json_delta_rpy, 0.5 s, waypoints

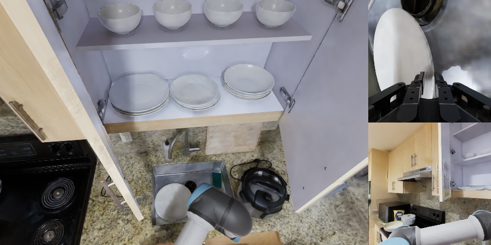R 616 -65 49, 21 56 -80, -27 -76 -60, 15. Camera 153 -6 1432, 66 -1 -75, -2 -100 0

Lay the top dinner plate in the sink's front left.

{"arm": {"position": {"x": -3.8, "y": -1.2, "z": -4.3}, "rotation": {"roll": -0.2, "pitch": 0.6, "yaw": 0.0}, "grip": 0.37}}
